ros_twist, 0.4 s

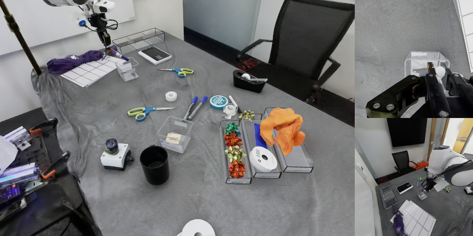R 545 290 177, 5 -1 -100, 5 100 -1, 15. Camera 265 -721 617, 40 62 -68, 82 -58 -5

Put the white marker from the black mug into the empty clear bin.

twist: {linear: {x: 0.034, y: -0.002, z: -0.127}, angular: {x: -0.01, y: -0.01, z: -0.04}}
gripper: {position: 0.000}
